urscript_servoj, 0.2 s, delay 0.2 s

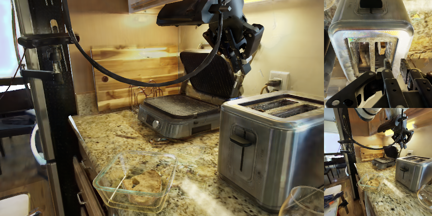R joints 15 -15 -19 -137 -2 155 -2, 583 -28 288, 51 2 -86, 0 100 3, 20. Camera 217 -352 345, 46 84 -30, 87 -49 -2
servoj([0.2696, -0.2617, -0.3253, -2.3972, -0.0387, 2.7010, -0.0323])
rq_move(197)

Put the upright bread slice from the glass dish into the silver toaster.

servoj([0.2525, -0.2789, -0.3172, -2.4045, -0.0747, 2.6779, -0.0192])
rq_move(198)
